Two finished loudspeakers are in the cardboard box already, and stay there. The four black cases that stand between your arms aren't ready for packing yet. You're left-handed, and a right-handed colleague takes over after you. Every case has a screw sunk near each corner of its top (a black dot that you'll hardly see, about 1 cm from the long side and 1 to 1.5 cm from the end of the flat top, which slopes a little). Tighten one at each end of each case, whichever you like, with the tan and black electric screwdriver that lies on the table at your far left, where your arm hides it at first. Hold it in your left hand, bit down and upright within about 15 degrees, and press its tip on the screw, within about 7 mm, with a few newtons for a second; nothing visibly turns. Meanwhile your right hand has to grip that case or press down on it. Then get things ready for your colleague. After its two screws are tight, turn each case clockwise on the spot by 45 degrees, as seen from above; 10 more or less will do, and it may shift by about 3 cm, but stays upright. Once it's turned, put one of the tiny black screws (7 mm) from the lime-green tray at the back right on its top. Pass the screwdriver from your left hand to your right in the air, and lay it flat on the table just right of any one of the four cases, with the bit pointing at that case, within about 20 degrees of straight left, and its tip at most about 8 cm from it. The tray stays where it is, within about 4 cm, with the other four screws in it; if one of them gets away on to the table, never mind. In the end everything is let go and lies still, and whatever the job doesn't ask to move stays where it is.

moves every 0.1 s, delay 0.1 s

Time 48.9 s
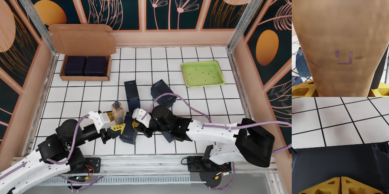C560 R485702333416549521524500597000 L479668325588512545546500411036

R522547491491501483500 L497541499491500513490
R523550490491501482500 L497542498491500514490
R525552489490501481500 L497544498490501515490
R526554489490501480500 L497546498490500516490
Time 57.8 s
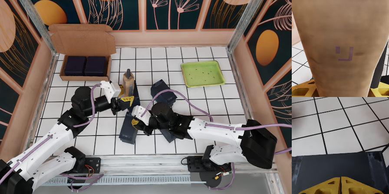C560 R485698334416550521525501597000 L487664352588512545546498411036

R558488494500487500500 L551484495499501497490
R570496492500482499500 L559492497500500496490
R576508487498477497500 L560490501502498493490
R570518484496471496500 L549482504504496491490
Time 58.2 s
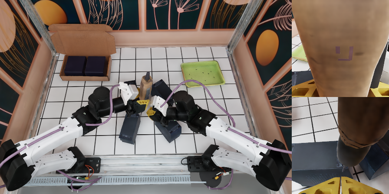C560 R505688341414546523524498597000 L505666347591516537538496408036

R562518481495466497500 L538473505507495489490
R542510479496465502500 L520465508508494488490
R529509478497467506500 L511462508508495488490
R516507472497474507500 L505463507507496489490
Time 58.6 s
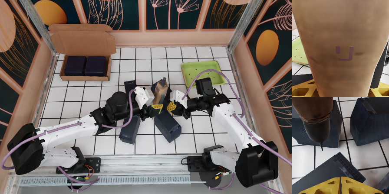C560 R526693348416554506507500600000 L517670347591516537539495408036

R505500471498481509500 L504466505506497491490
R499494473499488508500 L504470504505498493490
R497492480497493507500 L504474503504498494490
R497493484496496506500 L504475503504498494490
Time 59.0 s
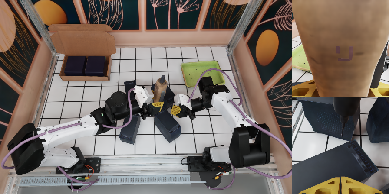C560 R529696344415553493490498599000 L517668348591512539540496408036

R497493486495497506500 L504475503504499494490
R497494486494498506500 L503477502504499495490
R496494486493498506500 L502482501503499496490
R497495488494499505500 L501491500
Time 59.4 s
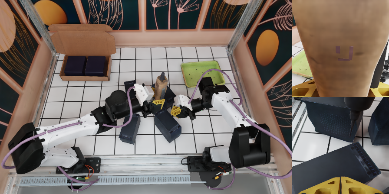C560 R529695343415551491488497599000 L518663348591507541541497409036

R498497491495499503500
R499499494496500502500 L499504500
R500501496 L499504500
R500502497 L499504500
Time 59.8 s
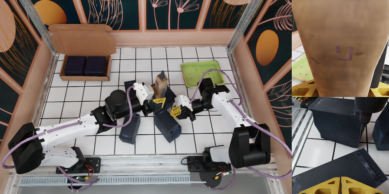C560 R528694341413548488487500599000 L518661348591504541541497409036

R501503498 L499504500
R501503498 L499504500
R501503499 L499503499
R501502500 L500504500
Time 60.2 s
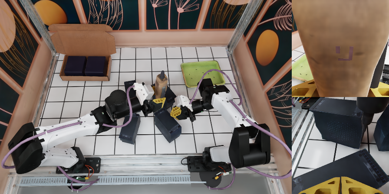C560 R528694340413547488487501599000 L518661348591504541541497409036

L500503500
L499503500
L499503500
L500503499
L500503499
L499503500
L500503500
L500502499
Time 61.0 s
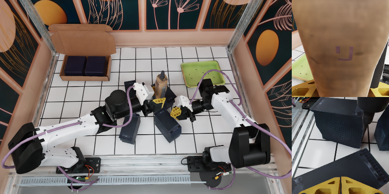C560 R528694340413547488487502599000 L518661348591505541541497409036

hold
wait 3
R500503500 L500502501
R501506501 L501504502
R502512501 L502507503
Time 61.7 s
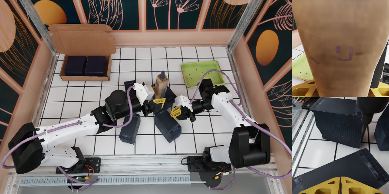C560 R528694340413547488487502599000 L518661348591506541541497409036

R502517503 L502511504
R502520504 L503515505
R501520506504499499500 L503518505
R500515508505499500500 L502516503
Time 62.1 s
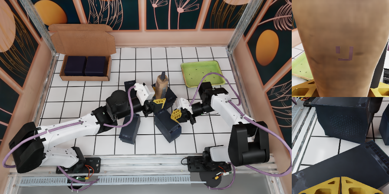C560 R529699339413547486488506599000 L518663349591507541541497409036

R500511508506499500500 L501512502
R500507508505499500500 L501505502
R500505507505499500500 L501501502502501497490
R500504506504499500500 L501500502501501497490
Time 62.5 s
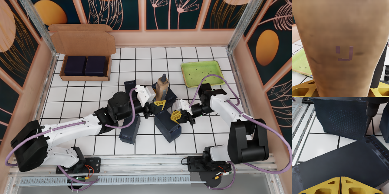C560 R529701339413547486487505599000 L519667349591508541541496409036

R499503506504500499500 L501501502
R499503505504500499500 L500502502
R500503504 L500502502
R500502502 L500503502
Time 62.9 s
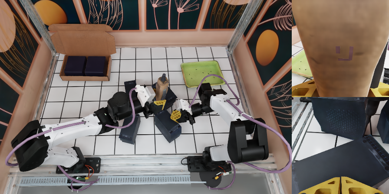C560 R529702340413547488487501599000 L519666349591507541541497409036

L500502501
hold
hold
hold
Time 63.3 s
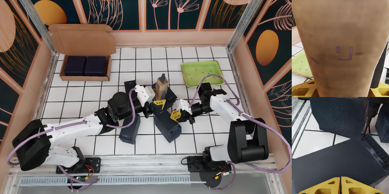C560 R529702341413548488487500599000 L519667350591506541542496409036

hold
hold
hold
hold
